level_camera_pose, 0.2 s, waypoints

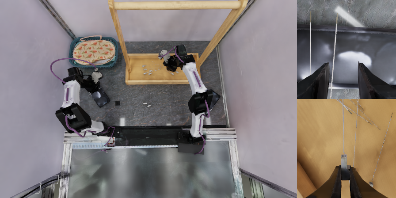R 146 904 429, -49 83 28, 43 -5 90, 8. L -374 925 284, 36 89 27, 65 -4 -75, 30. Camera 1004, 0 98 21, 100 0 0
R536726357451583528543495590008 L407731321536589527565496425030

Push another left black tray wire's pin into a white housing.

R539740355457588523549502587000 L405738323541588525555498417030
